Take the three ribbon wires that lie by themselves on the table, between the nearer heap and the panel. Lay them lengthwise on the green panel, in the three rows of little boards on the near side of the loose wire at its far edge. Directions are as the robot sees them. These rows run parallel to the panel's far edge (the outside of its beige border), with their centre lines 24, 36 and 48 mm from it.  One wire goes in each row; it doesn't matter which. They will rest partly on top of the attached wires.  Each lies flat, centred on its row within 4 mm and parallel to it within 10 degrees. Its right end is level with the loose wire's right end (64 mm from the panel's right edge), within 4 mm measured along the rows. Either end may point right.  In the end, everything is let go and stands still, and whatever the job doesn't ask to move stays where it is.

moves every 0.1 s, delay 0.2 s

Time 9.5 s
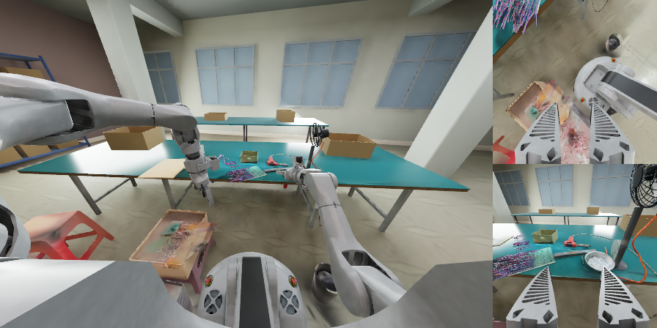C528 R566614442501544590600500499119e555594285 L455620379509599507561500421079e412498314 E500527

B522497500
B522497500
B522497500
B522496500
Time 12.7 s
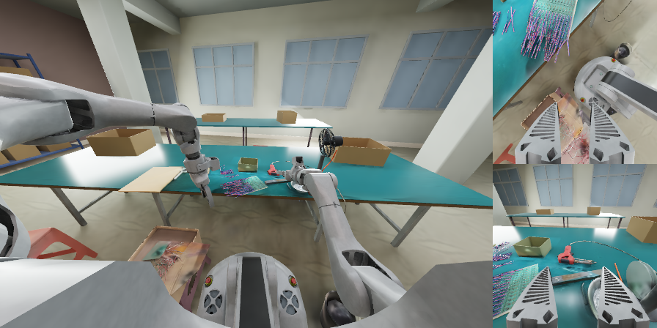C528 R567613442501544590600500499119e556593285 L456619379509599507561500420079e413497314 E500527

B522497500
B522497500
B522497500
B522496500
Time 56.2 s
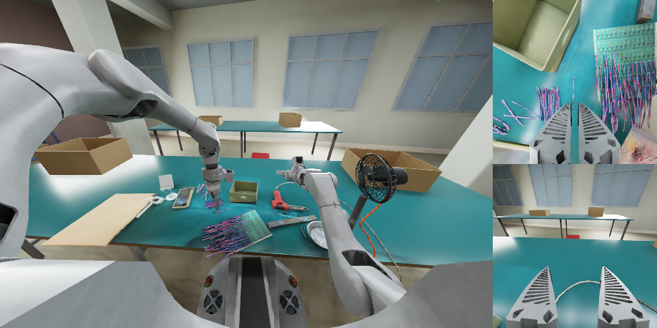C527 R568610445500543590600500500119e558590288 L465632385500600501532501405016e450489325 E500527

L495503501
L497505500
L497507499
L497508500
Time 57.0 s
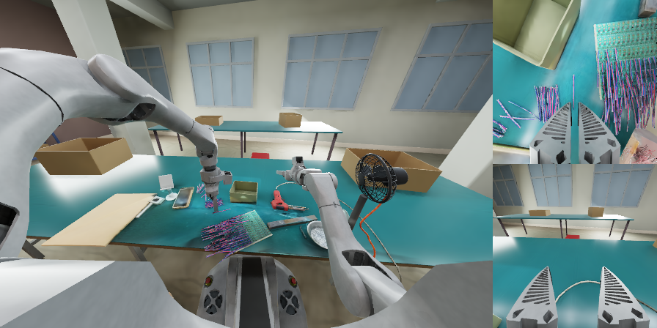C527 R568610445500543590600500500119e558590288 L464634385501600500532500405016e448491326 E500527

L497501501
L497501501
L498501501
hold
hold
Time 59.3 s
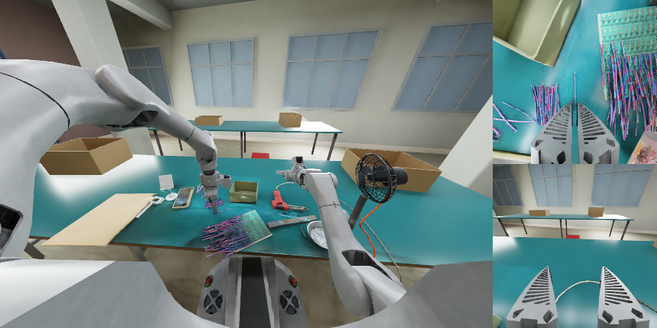C527 R568610445500543590600500500119e558590288 L462639386500600501530501405009e448494327 E500527

L501501498
L501501497
L501501497
L501501498
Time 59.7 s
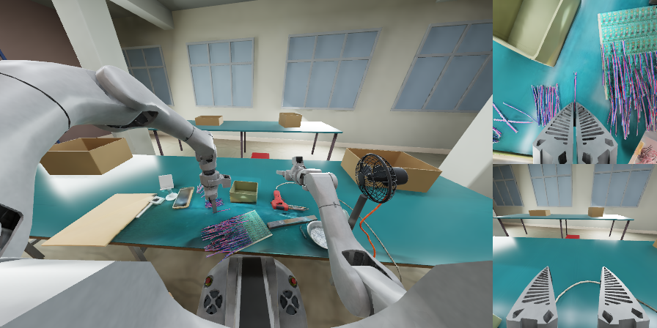C527 R568610445500543590600500500119e558590288 L462639386500600501530501405002e448494327 E500527

L501501498
L501501497
L501501497
L501501498
L501501498
L501501497
L501501497
L501501498
L501495498
L501489498
L509479492499498503500
L517473486498496506500
L525478483498496507500
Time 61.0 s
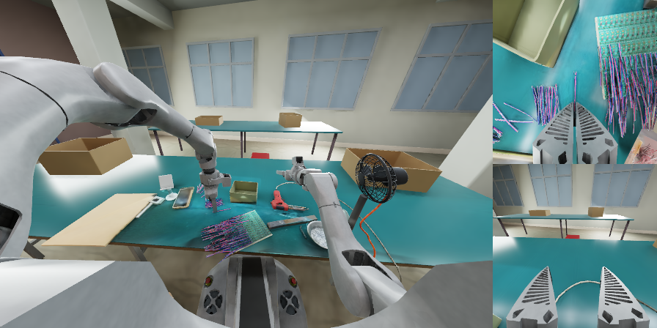C527 R568610445500543590600500500119e558590288 L463636384499600499531499405002e451492326 E500527

L526487481498497507500
L519493484499498505500
L519496485499498505500e515502500
L522498482498497506500
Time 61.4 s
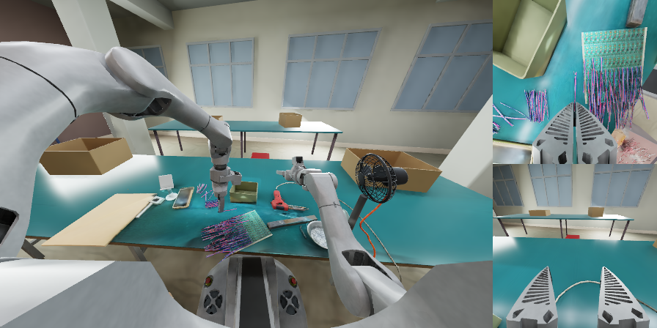C527 R568610445500543590600500500119e558590288 L474630377492600496535499407002e459489325 E500527

L518501482498497505500
L515503487499498504500
L513504489499498504500
L512505489498498504500
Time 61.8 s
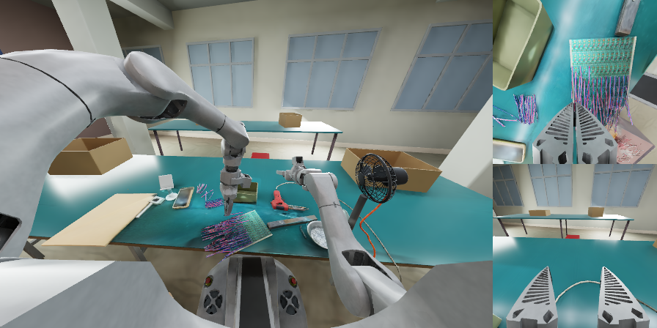C527 R568610445500543590600500500119e558590288 L482629371486599494539500408002e466490325 E500527

L510504491499498503500
L509503492499498502500
L505502495e518502495
L503504497e516501495
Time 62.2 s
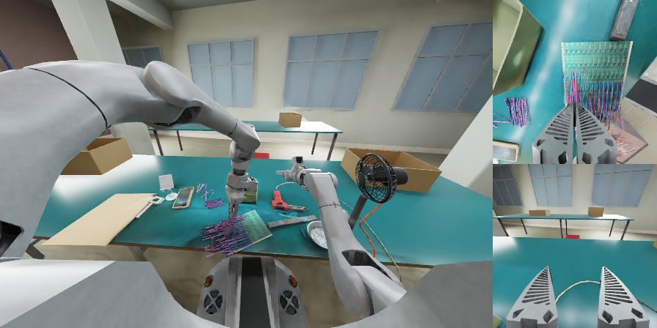C527 R568610445500543590600500500119e558590288 L486631368482598492541500409002e472493324 E500527

L506502502
L503504501
L501506501
L500506501
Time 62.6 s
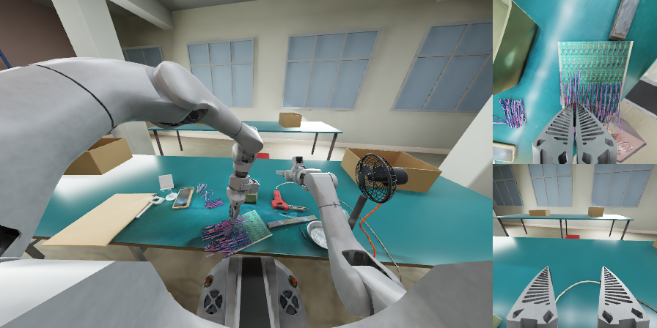C527 R568610445500543590600500500119e558590288 L487633366481598491541500409002e476494323 E500527

L501504501
hold
hold
hold
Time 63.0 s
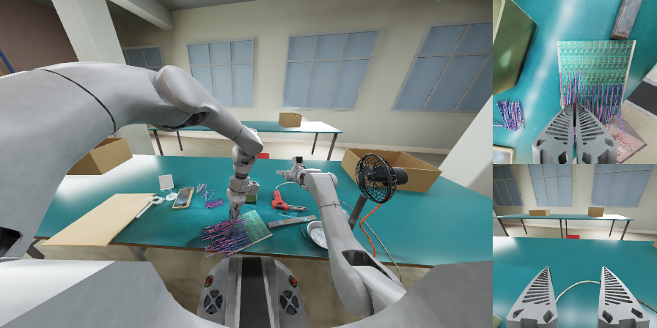C527 R568610445500543590600500500119e558590288 L487634366481598491541500409002e476495323 E500527

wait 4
L500500500500498501500
L501500500501495501500
L499500498500496501500
hold
L499500499500500501507
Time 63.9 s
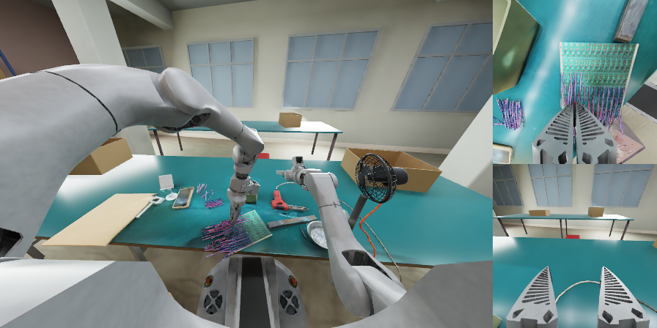C527 R568610445500543590600500500119e558590288 L487635367481598492545501411002e477496323 E500527

L498500500500500501507
L499500499500500501506
hold
hold
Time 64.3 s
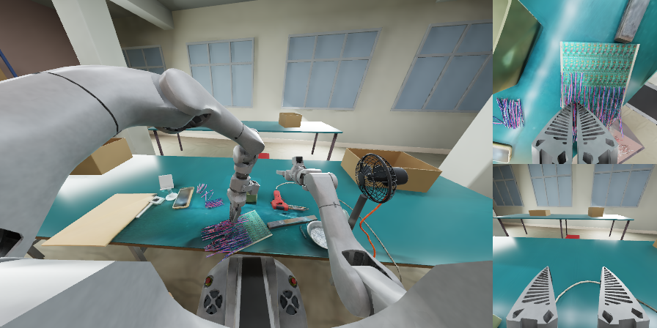C527 R568610445500543590600500500119e558590288 L487635367481598491545501411007e477496323 E500527

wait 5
L500495500
L500490500
L497480498502501494540
L494472496504501488540
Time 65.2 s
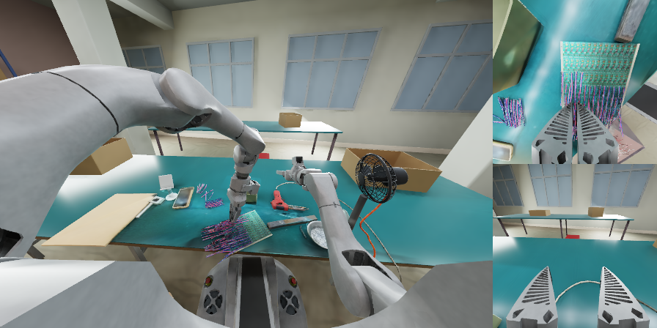C527 R568610445500543590600500500119e558590288 L487633367480598492545502411007e473492323 E500527

L488468498507501485534
L486469497507501484516
L492481498504500490507
L498492502502500496500
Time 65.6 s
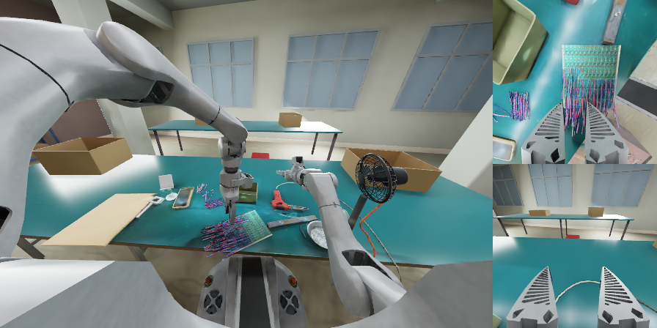C527 R568610445500543590600500500119e558590288 L483622364499600499543500410059e456480321 E500527

L501498502
hold
hold
hold
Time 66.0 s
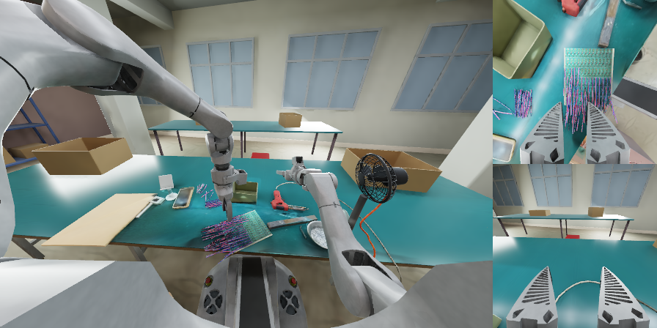C527 R568610445500543590600500500119e558590288 L482621364501600500543500410059e449476319 E500527

hold
hold
hold
hold
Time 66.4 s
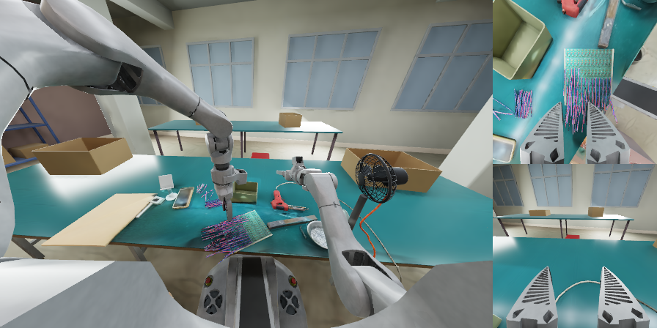C527 R568610445500543590600500500119e558590288 L482621365501600500543500410059e449476319 E500527

hold
hold
hold
hold
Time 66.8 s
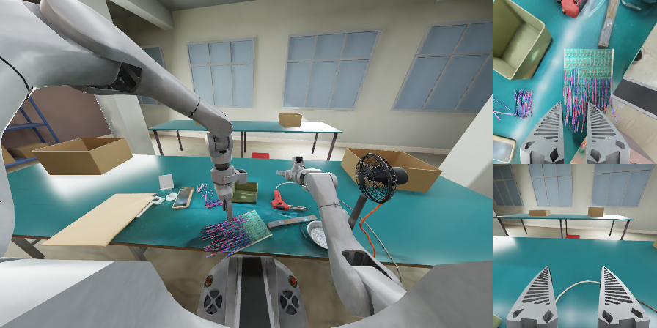C527 R568610445500543590600500500119e558590288 L482621365501600500543500410059e449476319 E500527

hold
hold
hold
hold
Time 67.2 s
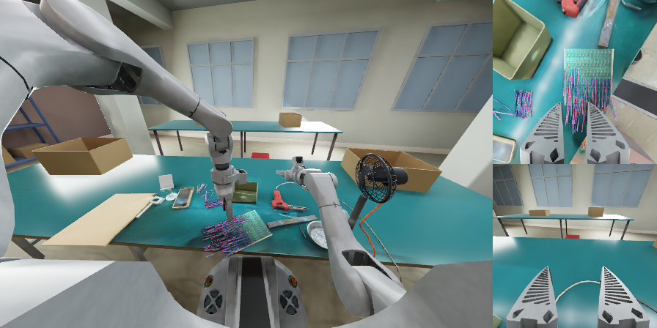C527 R568610445500543590600500500119e558590288 L482621365501600500543500410059e449476319 E500527

hold
hold
hold
hold
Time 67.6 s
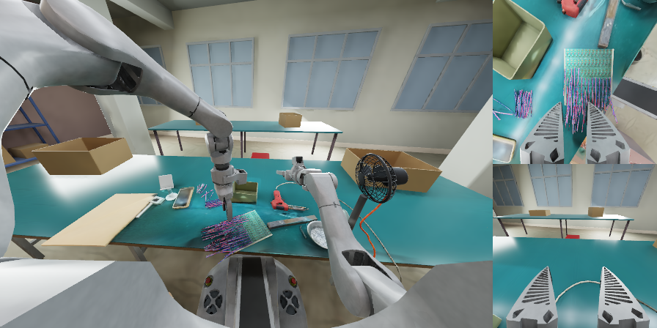C527 R568610445500543590600500500119e558590288 L482621365501600500543500410059e449476319 E500527

done
